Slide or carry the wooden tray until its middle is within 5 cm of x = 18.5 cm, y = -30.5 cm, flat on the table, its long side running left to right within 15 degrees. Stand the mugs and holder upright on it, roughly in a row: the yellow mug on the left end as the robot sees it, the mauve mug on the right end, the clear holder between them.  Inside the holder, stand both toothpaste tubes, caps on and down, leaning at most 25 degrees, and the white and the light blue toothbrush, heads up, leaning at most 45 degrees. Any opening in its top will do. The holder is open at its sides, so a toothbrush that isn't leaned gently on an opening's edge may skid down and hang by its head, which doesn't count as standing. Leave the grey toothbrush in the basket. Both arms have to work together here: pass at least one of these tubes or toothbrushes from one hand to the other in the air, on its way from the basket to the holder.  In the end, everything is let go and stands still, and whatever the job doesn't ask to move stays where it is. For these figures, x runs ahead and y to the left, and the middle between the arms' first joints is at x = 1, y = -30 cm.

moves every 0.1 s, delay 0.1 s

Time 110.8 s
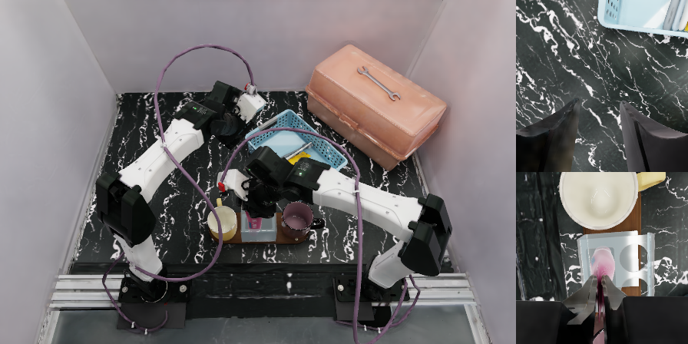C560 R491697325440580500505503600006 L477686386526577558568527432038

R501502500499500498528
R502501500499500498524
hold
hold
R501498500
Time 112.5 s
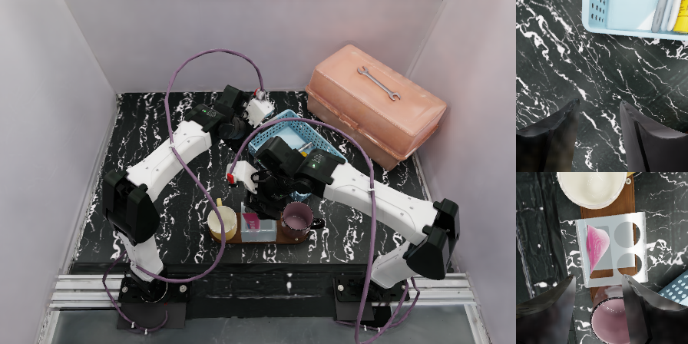C560 R497688326440580503509503600045 L483689384527579555564528429038

R520484497502508508500 L538512508504500502500
R522488498502511509500 L543515505504501502500
R520490500502512510500 L542516506504500502500
R517490503503513511500 L541515508504499501500
R510493505502511509500 L527508508504497500500
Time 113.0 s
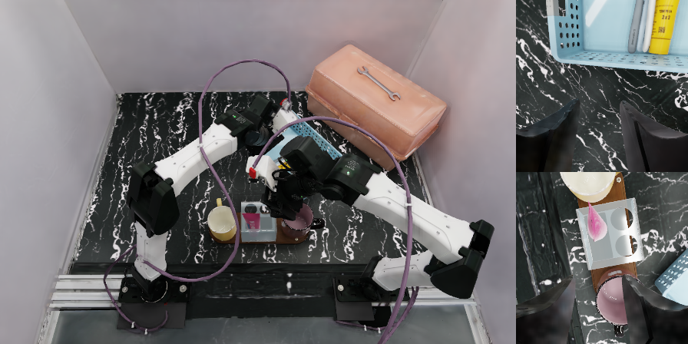C560 R505681324433574512518500598045 L498696384526580554558532425038

R509492506503511509500 L528508508504498500500
R510493506503512509500 L530508507504498501500
R514492506503513510500 L538511508504499501500
R511492505503511508500 L529512504502499502500
R510490506503511509500 L526517500501499503500
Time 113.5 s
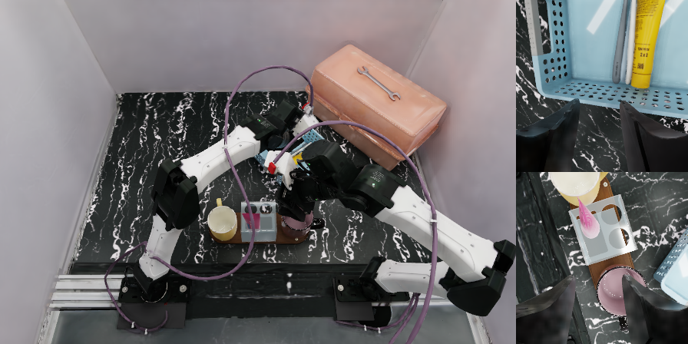C560 R510676325429566523530499596045 L513700386526578557556536425038

R510492507503512509500 L524518501501498504500
R513494508503513510500 L529517503502499504500
R510495507503511508500 L523515501501499503500
R508493507503510508500 L514522498500498504500
R505494507503509507500 L504523499499497504500
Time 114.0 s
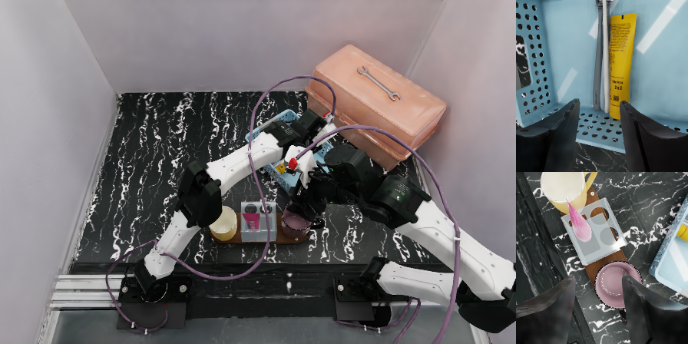C560 R515671325426558533540499591045 L525707386526578557552539424038

R505498507502508507500 L503521503500497502500
R506498507502508506500 L505520503501497501500
R505498507502507506500 L506517503
R502498507502506505500 L506512503502497499500
R501501507502505504500 L504512503502497499500
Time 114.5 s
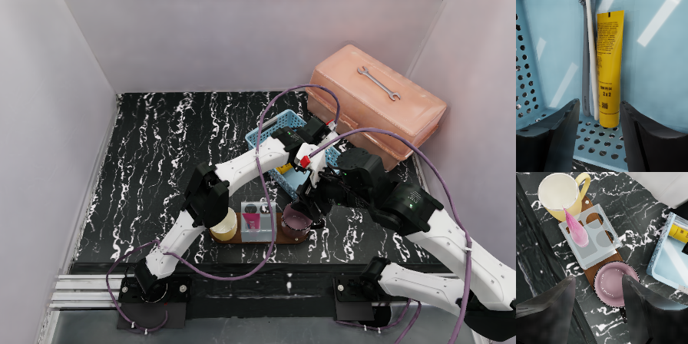C560 R517669325425553539546500589045 L527714386523580556550540423038

R501502507501505503500 L501514503501497500500
R501502507501505503500 L500516503501497500500
R501501506501505504500 L498519502
R502501506502505504500 L498522501
R501501506502504503500 L497520501
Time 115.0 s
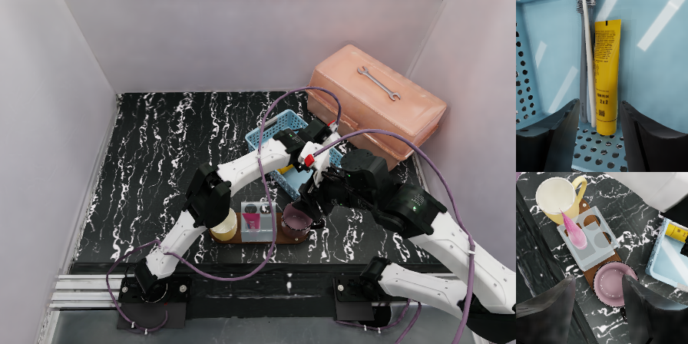C560 R518668326425551542549501587045 L529715386524579557551540424038

R500502506502503503500 L497515501
R499503507501503502500 L497512501
R498503507501503502500 L496512500
R498503506501502502500 L496512500
R498503505 L496512500
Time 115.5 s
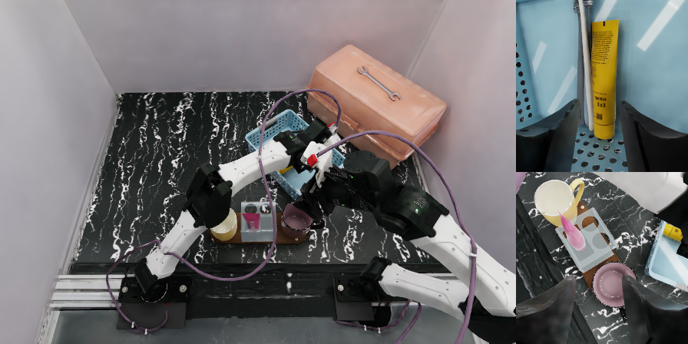C560 R519668326425550544551501586045 L529717387524578557551540424038

R499501504 L496510500
R499499502 L498506501
R499498501 L499503501
hold
hold
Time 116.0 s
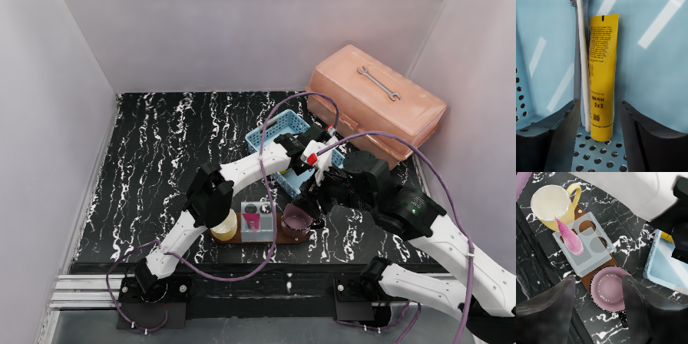C560 R518668327425548545552501585045 L528719387522579558552540425038

hold
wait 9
L499509500
L499517501
L499521503
L500518506
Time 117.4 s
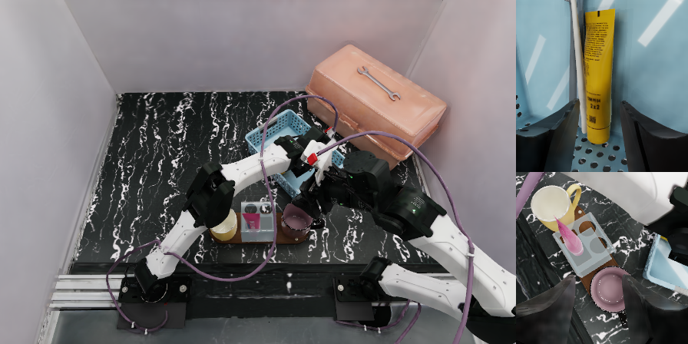C560 R518668327425548545552501585045 L527723386521580557552540424038

L502513509502500498500
L502509509502501497500
L502504509502501497500
L500504510502501498500
L499504509
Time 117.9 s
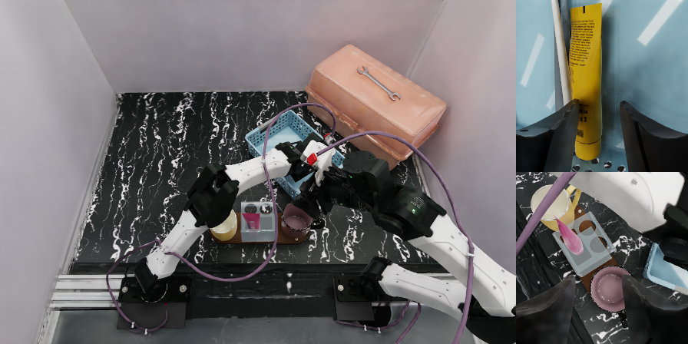C560 R518668327425548545552501585045 L527729386520580557552540425038

L498506509
L497509507
L497510507
L497511506
L497510503
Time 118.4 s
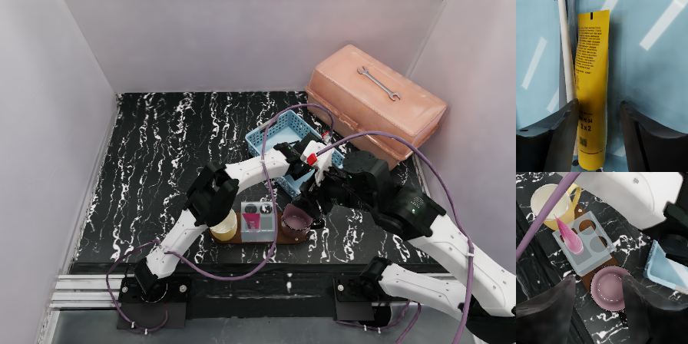C560 R518668327425549545552501585045 L527730389521578559553541426039

L499509501
L499507500
L499506500
L499506500
L499506500
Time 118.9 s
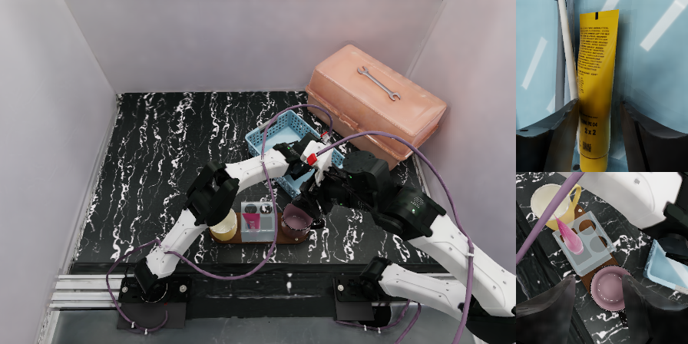C560 R518668327425549545552501585045 L526731389521578559553542426039

L499506500498501500461
L499506500498501500461
L500506498498501500475
L500505498498501500477
L500505498498501500477
